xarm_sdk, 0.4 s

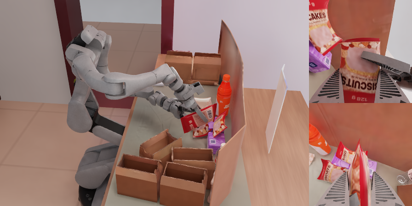R 641 -152 226, 56 18 -81, 28 -96 -1, 70. L 604 -148 197, 72 -69 8, -22 -13 97, 105. Camera 510 -1555 1256, -8 82 -56, 100 10 0
right.set_servo_cartesian([641.0, -152.2, 225.9, -179.2, -36.1, 15.9])
right.set_gripper_position(496)
left.set_servo_cartesian([604.4, -147.7, 197.0, 85.4, -14.2, 47.7])
left.set_gripper_position(747)

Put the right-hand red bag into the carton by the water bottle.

right.set_servo_cartesian([640.6, -153.1, 223.3, -179.6, -35.9, 16.1])
right.set_gripper_position(360)
left.set_servo_cartesian([604.3, -147.8, 197.5, 85.4, -14.0, 47.6])
left.set_gripper_position(711)
